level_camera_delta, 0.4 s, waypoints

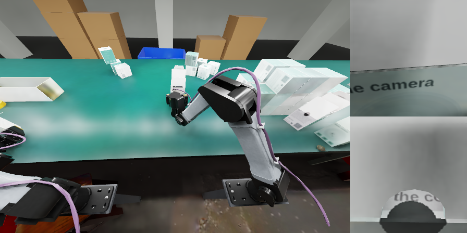R 22 405 524, 4 13 99, 100 -2 -4, 81. L -821 420 229, -69 13 72, 72 -1 69, 92. Camera 466, 2 76 65, 100 -2 0

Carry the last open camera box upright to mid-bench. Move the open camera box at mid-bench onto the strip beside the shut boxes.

R500500500500500500494 L489485507503489503501
